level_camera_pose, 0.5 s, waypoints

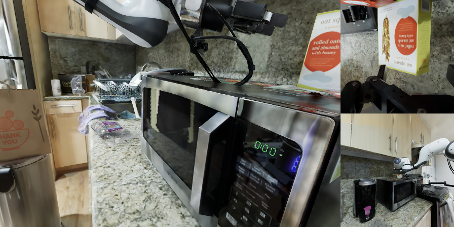R 233 -97 398, 93 22 -29, 30 -1 95, 86. Camera 321, 2 27 96, 100 -6 0
R558476350593522471530499595086

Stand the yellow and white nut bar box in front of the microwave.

R566477351593521470531501595085
